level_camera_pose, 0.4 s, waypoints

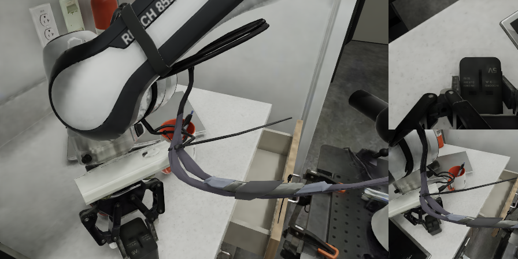R -97 448 259, 23 90 -36, -83 0 -56, 49. Camera 667, 0 61 79, 100 0 0
R476612315523590464417500444049

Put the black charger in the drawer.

R511603336502591458400500494008
